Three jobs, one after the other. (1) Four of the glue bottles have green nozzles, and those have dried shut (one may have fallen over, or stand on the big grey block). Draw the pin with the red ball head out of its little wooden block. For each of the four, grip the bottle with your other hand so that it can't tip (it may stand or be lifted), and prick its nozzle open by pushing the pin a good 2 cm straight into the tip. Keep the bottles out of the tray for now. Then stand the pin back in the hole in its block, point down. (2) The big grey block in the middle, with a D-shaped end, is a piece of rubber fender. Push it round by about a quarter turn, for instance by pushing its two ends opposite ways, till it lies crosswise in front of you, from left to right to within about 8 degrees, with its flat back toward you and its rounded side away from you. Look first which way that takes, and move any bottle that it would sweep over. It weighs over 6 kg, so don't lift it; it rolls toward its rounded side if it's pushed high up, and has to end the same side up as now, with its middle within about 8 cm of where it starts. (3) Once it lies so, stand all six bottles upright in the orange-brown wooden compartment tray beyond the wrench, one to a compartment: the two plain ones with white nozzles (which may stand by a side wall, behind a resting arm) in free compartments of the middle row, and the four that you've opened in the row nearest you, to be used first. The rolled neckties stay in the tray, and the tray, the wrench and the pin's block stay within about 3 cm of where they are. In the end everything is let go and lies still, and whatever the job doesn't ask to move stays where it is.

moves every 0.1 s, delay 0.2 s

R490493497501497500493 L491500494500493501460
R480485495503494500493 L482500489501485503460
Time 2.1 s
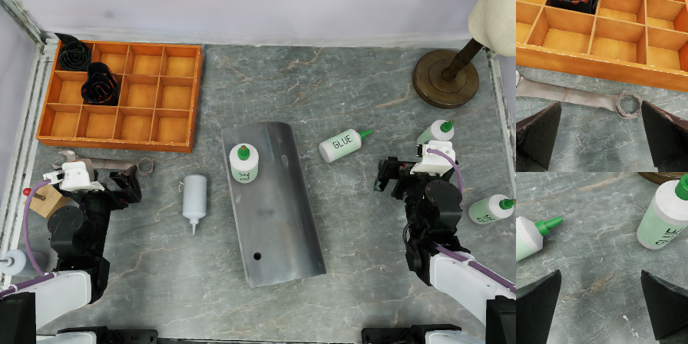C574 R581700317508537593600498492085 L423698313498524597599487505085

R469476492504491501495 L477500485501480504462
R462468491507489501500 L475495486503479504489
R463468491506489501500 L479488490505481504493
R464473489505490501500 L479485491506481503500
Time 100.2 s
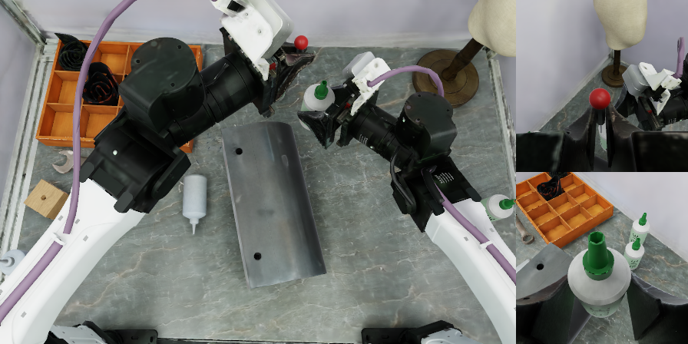C574 R526650330428518567568501573050 L518605322582501557557504418009

R507529524502499501490 L500503501
R503531524 L500502501
R503538529 L500502501
R503535523500500500490 L500502501
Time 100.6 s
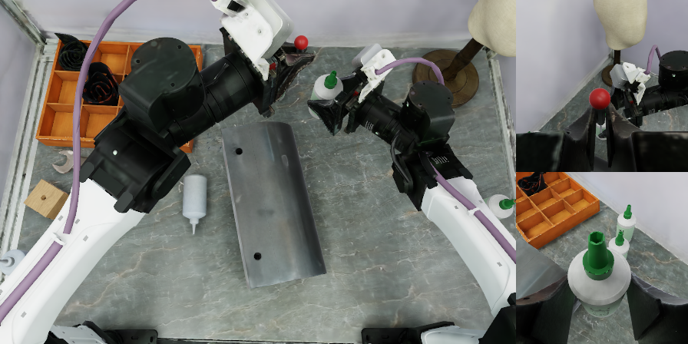C574 R530657338428516568569500573050 L518605322582501557557504418009

R501534524 L500502501
R496527524 L500502501
R492530529504500501490 L500502501
R493527524 L500502501
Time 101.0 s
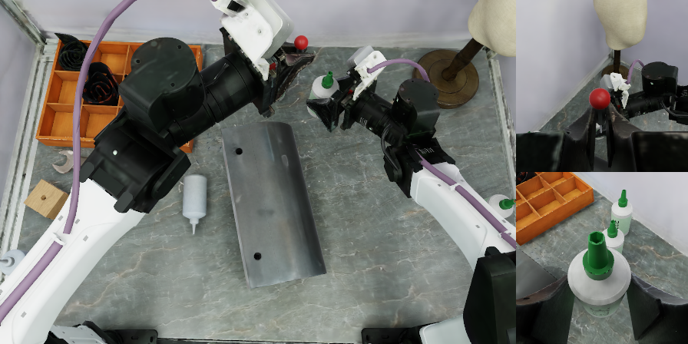C574 R531669344429518568569502572050 L518605322582501557557504418009

R492530522 L500502501
R492529521 L500502500
R491524522504501501490 L500502500
R493529519 L500502500
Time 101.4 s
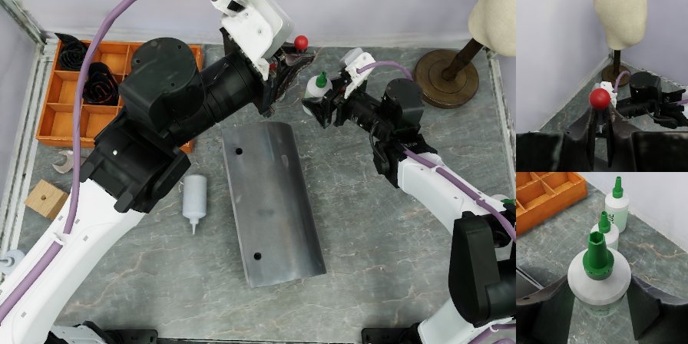C574 R530679350429518568569502572050 L518605322582501557557504418009

R493532515 L500502501
R493530511
R493528509
R494520505
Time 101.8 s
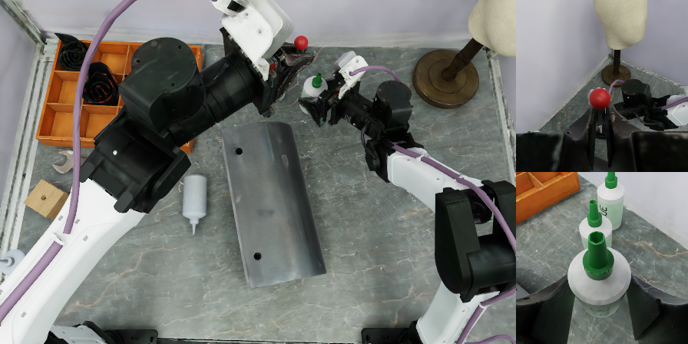C574 R529688354429518568570502572050 L518605322582501557557504418009

R494518503
R494517502
R494520501
R494523500
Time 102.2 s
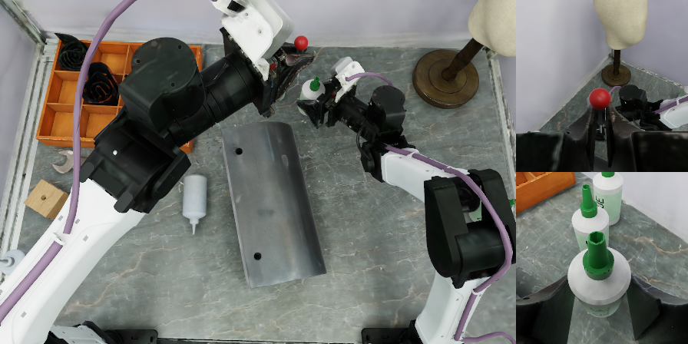C574 R529693356429516569570500571050 L518605322582501557557504418009

R494523499
R495521498
R495520498
R495521498
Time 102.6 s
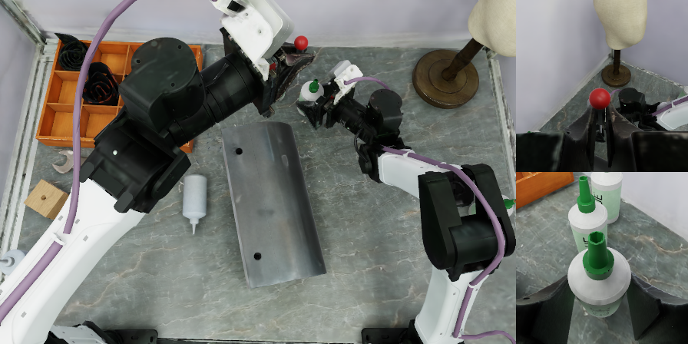C574 R529696356429515569570500571050 L518605322582501557557504418009

R495521497
R495519497
R495516496
R495514496
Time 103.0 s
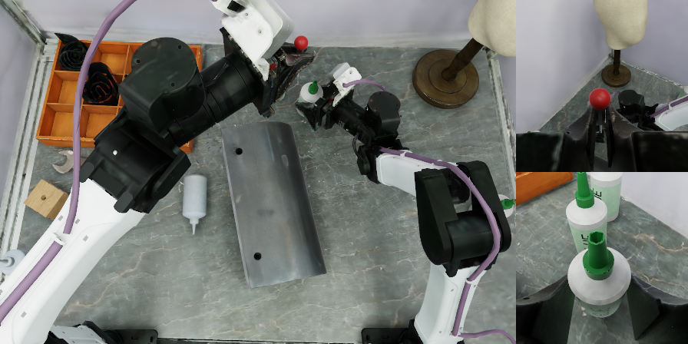C574 R529698356429515569570500571050 L518605322582501557557504418009

R495514496
R495515496497500499490
R496515496497500499490
R498512496497500499490
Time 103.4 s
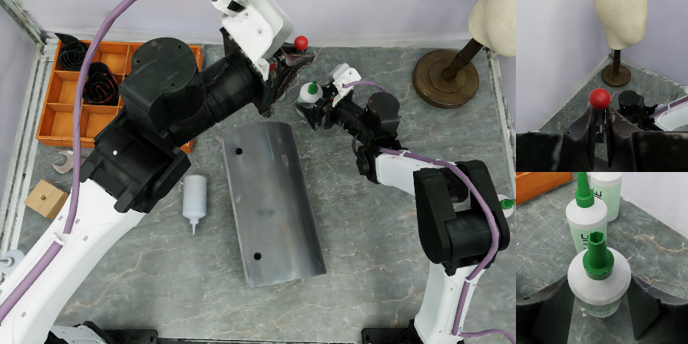C574 R529698356429514569570499571050 L518605322582501557557504418009

R500507497
R502504498
R501502499
hold
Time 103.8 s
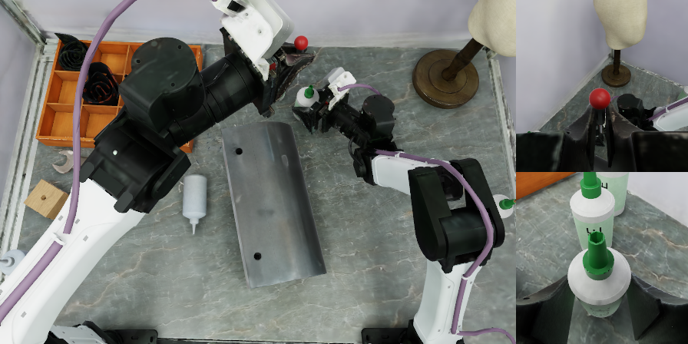C574 R527701355429516568569501572050 L518605322582501557557504418009

hold
hold
hold
R501501500499500500529
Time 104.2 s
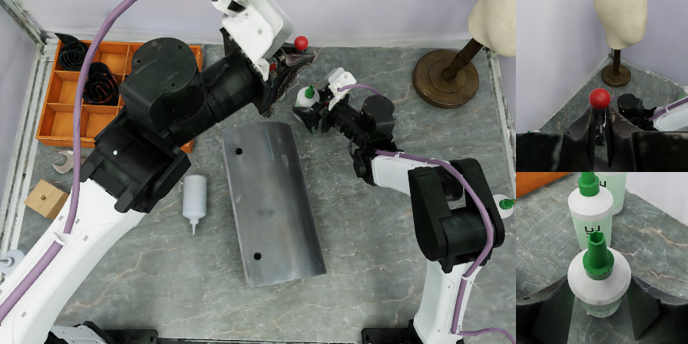C574 R528702356430516569570500571050 L518605322582501557557504418009

R501500500499500500529
R501501500499500500527
hold
hold
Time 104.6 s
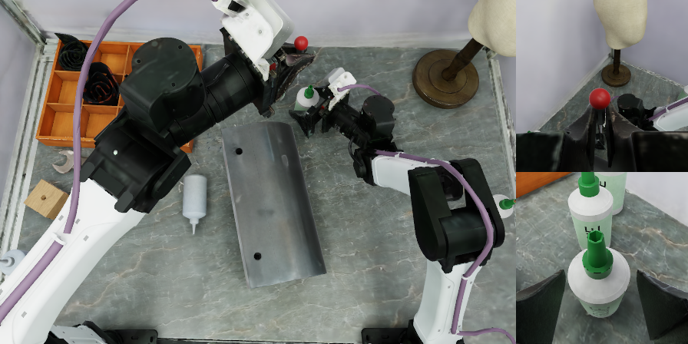C574 R528701356430516569570500571076 L518605322582501557557504418009

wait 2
R508493492
R515484484
R522473475
R528459472
R534450468502502500500
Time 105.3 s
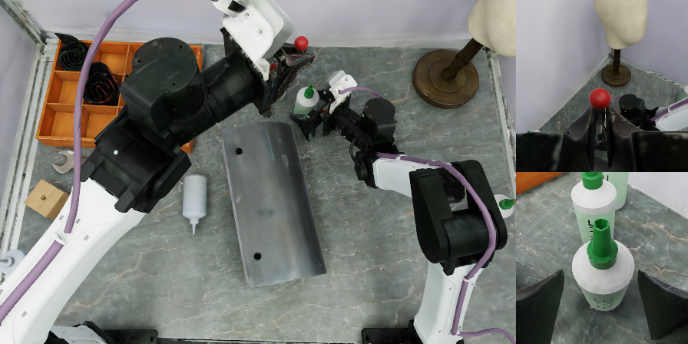C574 R530701351430518568570502571078 L518605322582501557557504418009

R537453461501503499500
R536472457498506498500
R533489458496509498500
R531503460494511498500
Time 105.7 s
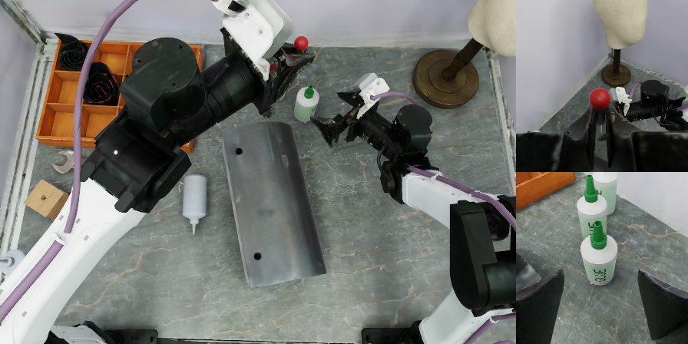C574 R542684342433515573573498568078 L518605322582501557557504418009

R524511471493510498500
R527509474495511499500
R531504474498511500500
R536505468498512501500
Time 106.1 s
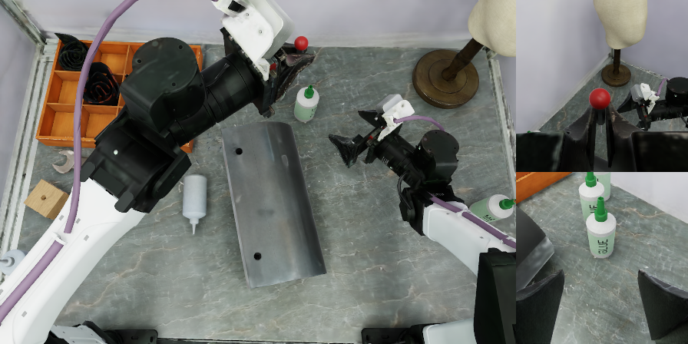C574 R549683332439518577578499562078 L518605322582501557557504418009

R529500476500510501500
R528495478502509501500
R528495476502509502500
R533498469502510503500
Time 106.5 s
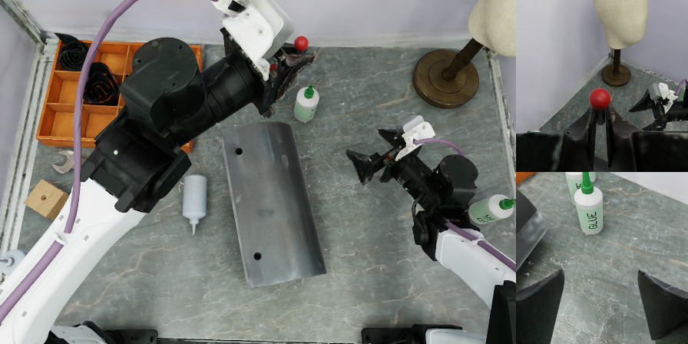C574 R557685323446520582583500555078 L518605322582502557557504418009

R527496476502509503500
R524495476502507503500
R523496475502506504500
R529499468501507505500
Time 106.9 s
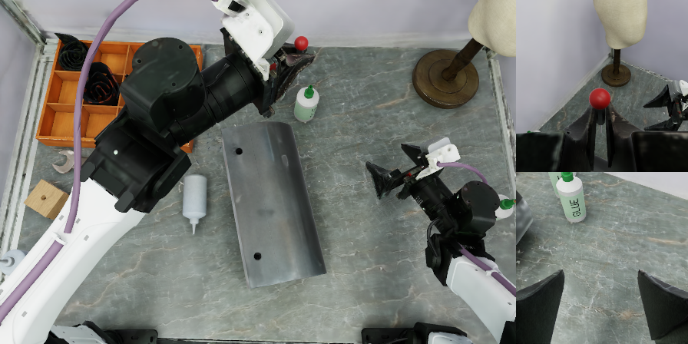C574 R568684315456517588590498545078 L518605322582502557557504418009

R523500474500506505500
R520500474500505505500
R520502472500504505500
R525506465499506506500
